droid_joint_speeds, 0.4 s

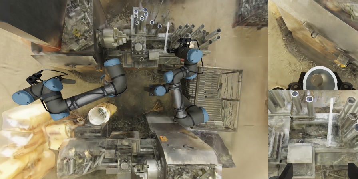R joints -72 -55 -111 -77 83 15, 380 -335 1344, 49 1 -87, 0 -100 -1, 87. L joints 21 -65 -87 -116 67 74, 124 621 1411, 37 16 -91, 57 -81 9, 46. Camera 64 28 2137, -4 -1 -100, -2 -100 1

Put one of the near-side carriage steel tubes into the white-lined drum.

[0.00, 0.00, 0.00, 0.00, 0.00, 0.00, 0.00, 0.41, -0.60, -0.27, 0.88, 0.20, -0.56, 0.94]
